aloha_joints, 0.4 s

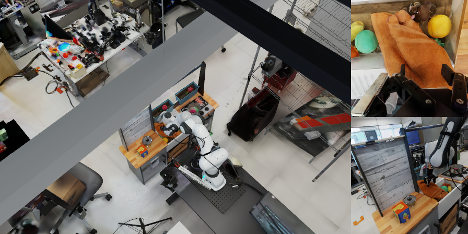R joints -10 58 5 -97 -20 164 15, 671 -46 222, 15 -4 -99, 6 100 -3, 70. Camera -612 942 3153, 39 -34 -86, -64 -76 1
[-0.168, 1.014, 0.084, -1.691, -0.348, 2.868, 0.258, 0.79]

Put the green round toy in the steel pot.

[-0.312, 0.995, 0.127, -1.770, -0.482, 2.959, -0.043, 0.85]
